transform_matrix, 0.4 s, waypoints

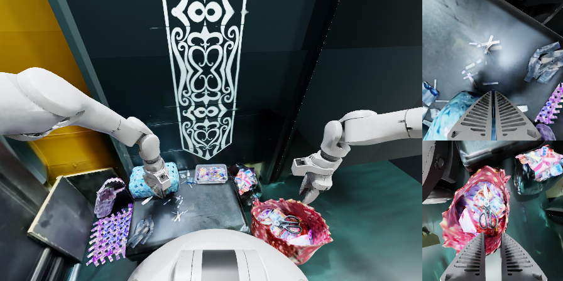R 456 -371 341, 0 0 -100, 99 -13 0, 34. L 520 252 261, 0 0 -100, -65 76 0, 3. Base. Camera 44 24 972, 78 0 -62, 0 -100 0
right matrix: 0.133 0.991 0.004 0.456 0.991 -0.133 -0.003 -0.371 -0.003 0.004 -1.000 0.341; gripper: 0.034
left matrix: -0.757 -0.654 0.001 0.520 -0.654 0.757 0.003 0.252 -0.003 0.001 -1.000 0.261; gripper: 0.003
base: 0.000 0.000 0.000

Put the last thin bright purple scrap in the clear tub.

right matrix: 0.134 0.991 0.003 0.456 0.991 -0.134 -0.008 -0.371 -0.008 0.004 -1.000 0.340; gripper: 0.036
left matrix: -0.758 -0.652 0.006 0.515 -0.652 0.758 0.001 0.222 -0.005 -0.003 -1.000 0.276
base: 0.000 0.000 0.001
